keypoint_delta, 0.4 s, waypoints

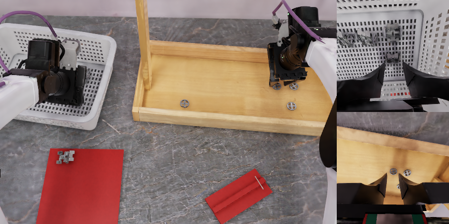R 301 806 531, -2 92 39, 100 0 7, 36. L -263 810 480, 9 84 53, 99 -1 -16, 54. Camera 841, 0 88 47, 100 0 0

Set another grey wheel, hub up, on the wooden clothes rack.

R500507503496499501505499502 L494446499513499490507499505
